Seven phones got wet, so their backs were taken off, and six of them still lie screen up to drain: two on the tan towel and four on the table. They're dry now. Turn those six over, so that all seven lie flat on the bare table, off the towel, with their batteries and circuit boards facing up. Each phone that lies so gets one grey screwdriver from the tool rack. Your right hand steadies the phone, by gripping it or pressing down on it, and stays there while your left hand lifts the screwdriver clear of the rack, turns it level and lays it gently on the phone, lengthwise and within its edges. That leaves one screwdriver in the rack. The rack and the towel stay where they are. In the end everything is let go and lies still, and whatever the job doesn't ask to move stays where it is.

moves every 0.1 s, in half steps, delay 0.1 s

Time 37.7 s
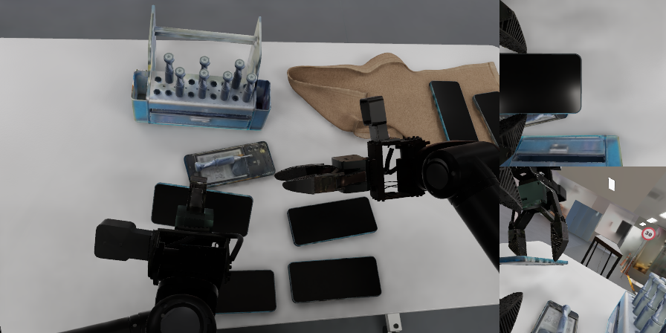C565 R530691325402511486503588548094e623648267 L505706319506577563505436577074e440639235

R497486492491498505500 L512476499534512496490
R497486492491498507500 L512476497534512496490
R497486492491500507500 L514472498536510496490
R495488489491500505500e505494506 L514472498534510496490
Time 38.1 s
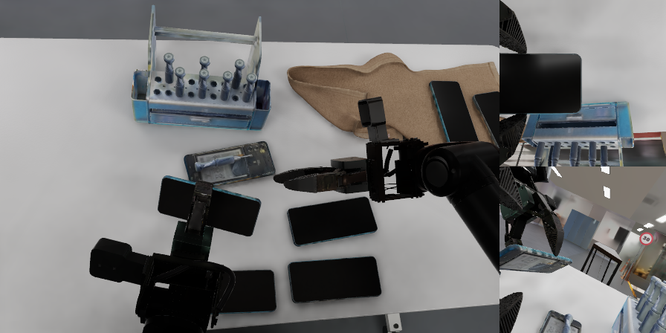C565 R530689323401507484499591542094e622647268 L508700320515557581508418557074e437639225

R495490489489498505500e503494506 L516472500534512498490
R498496486488496503500 L514472500536510498490e500508462
R499494490488498503500 L516472498536510498490e504512465
R495492489489498505500 L516474498534510498490
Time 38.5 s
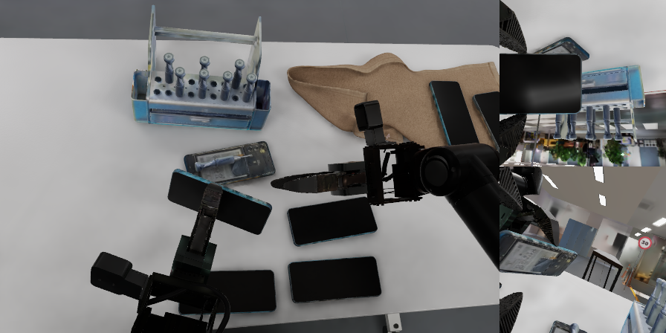C565 R529687321402502482496594535094e622647269 L512693320523534591510406532074e436640219

R497494494492500503500 L508484501520506500490
R495496494492498503500 L506486501518506502490
R497494492490498503500 L510478503524508501490
R495496492490498503500 L512484501522508500490
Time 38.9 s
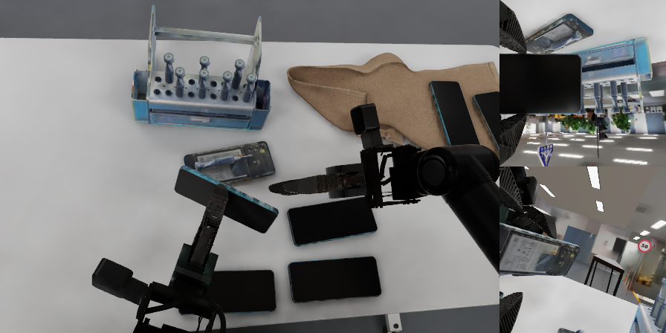C565 R528686319402499481494595529094e621647269 L514688320528517594511402515074e437641217

R497496494492500503500 L510488499518506500490
R497498494492500503500 L508488499520506500490
R497498494490498503500 L508488499520506500490
R497498494490498503500 L506492499516506502490
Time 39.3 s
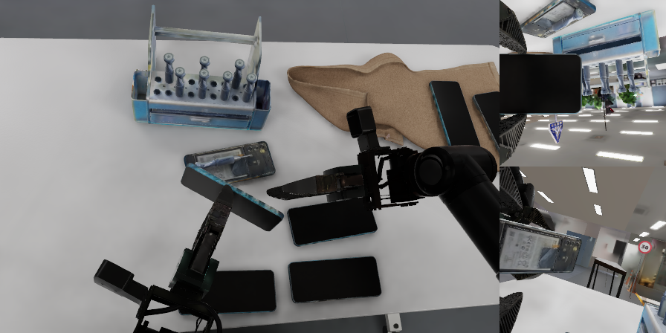C565 R528686318402496480492597524094e619646270 L516686320532504595510401500074e438643216

R497498494490498503500 L506490499524508501490
R497498492486498504500 L506490499532512500490
R497500494490498503500 L502500500518508502490
L496502504e505506493
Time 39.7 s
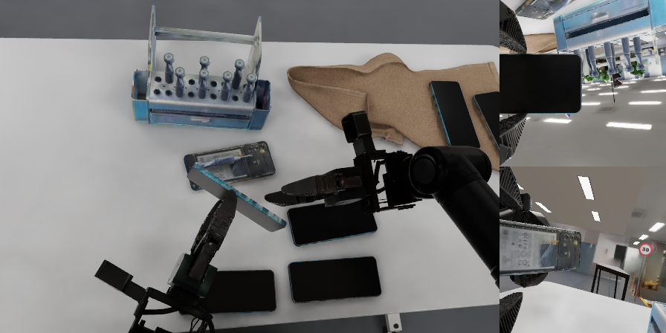C565 R527685317402493479489598517094e617646271 L517685319538489592510402484074e440644216

L498496504e503506494
hold
hold
hold
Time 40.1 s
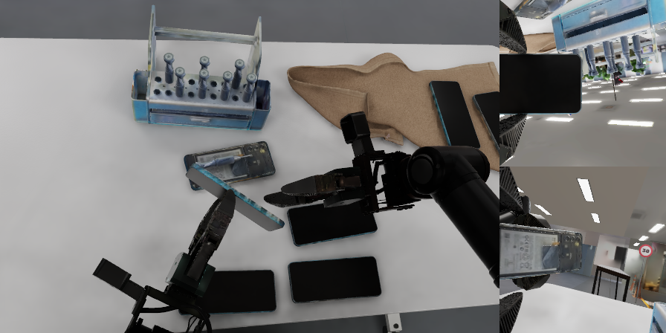C565 R527685317402493479489598517094e617646271 L517684320538489592511402484074e440645216

hold
R491500491
R486502483498500500500
R486502479
R488502483496500500500
R493500491
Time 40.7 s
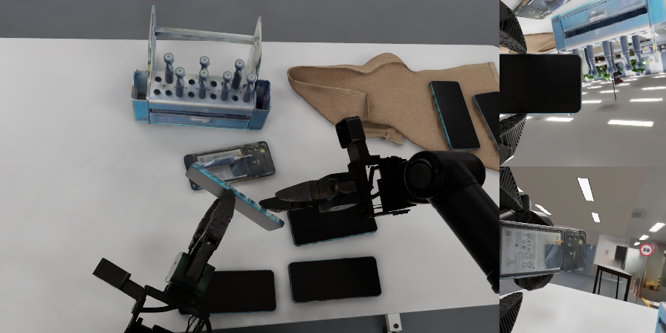C565 R524686314402493479490598516094e617647269 L517684320538489592511402483074e440645216

R495498492
R493500489
R492500485
R494500485
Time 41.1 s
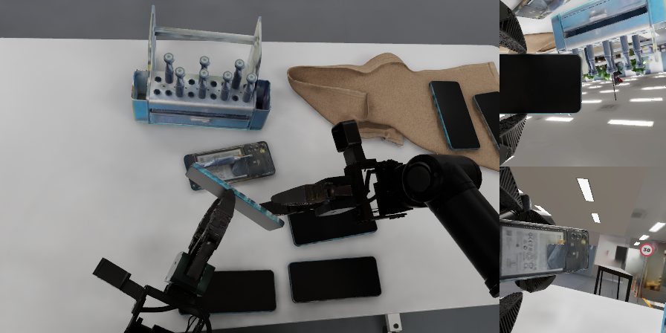C565 R522686312402493479489598515094e617649268 L517684320538488592511402483074e440645216

R499500492498502500461
R502502498498502500461
R502500500500500500465e511494505
R502500500500500500479e511494505
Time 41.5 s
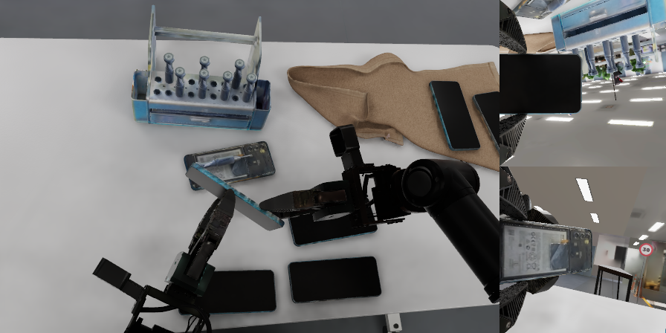C565 R522686311402492480489598515074e618649267 L517684320538488592511402483074e440645216

R502500498500500500482
R502500500500500500482
R502500500500500500482
hold
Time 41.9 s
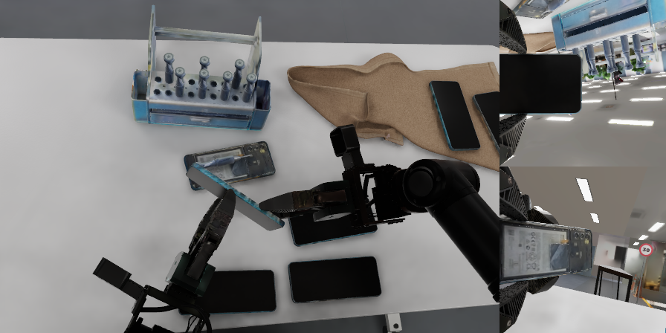C565 R522686310402493480489598515074e619649267 L517684320539488591511402483074e440645216

hold
L500500500500500500521
L500500500500500500521
L500500500500500500518
